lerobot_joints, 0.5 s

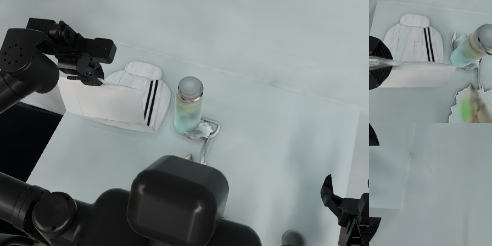R joints 24 -8 -48 -161 -26 61 37, 369 -347 957, 94 22 -25, 23 -97 2, 94. L joints 85 96 114 -127 11 46 -93, 402 336 1040, 24 -20 -95, -97 -5 -23, 9. Camera -218 -100 2011, 49 16 -86, 30 -95 0
{"right_j1.pos": 23.7, "right_j2.pos": -7.9, "right_j3.pos": -48.2, "right_j4.pos": -160.6, "right_j5.pos": -25.6, "right_j6.pos": 61.2, "right_j7.pos": 37.0, "right_grip.pos": 100, "left_j1.pos": 84.7, "left_j2.pos": 95.7, "left_j3.pos": 114.0, "left_j4.pos": -127.0, "left_j5.pos": 11.1, "left_j6.pos": 46.1, "left_j7.pos": -92.6, "left_grip.pos": 10}

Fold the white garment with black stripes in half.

{"right_j1.pos": 23.7, "right_j2.pos": -7.9, "right_j3.pos": -48.2, "right_j4.pos": -160.6, "right_j5.pos": -25.6, "right_j6.pos": 61.2, "right_j7.pos": 37.0, "right_grip.pos": 100, "left_j1.pos": 85.3, "left_j2.pos": 100.2, "left_j3.pos": 112.7, "left_j4.pos": -120.4, "left_j5.pos": 8.8, "left_j6.pos": 43.0, "left_j7.pos": -91.8, "left_grip.pos": 0}
